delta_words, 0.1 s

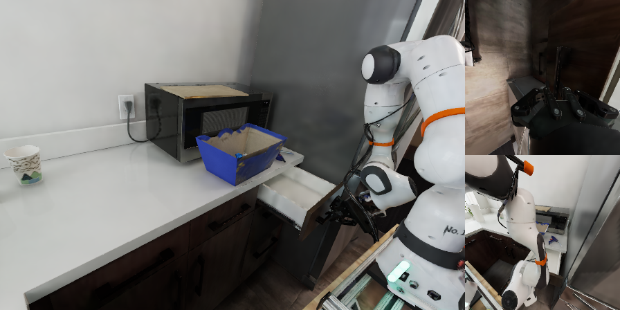R 525 623 798, -42 81 41, -58 -59 57, 29. Camera 496, 5 43 90, 99 -13 0

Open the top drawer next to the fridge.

R left 4 up 3 tipleft 1 close 1
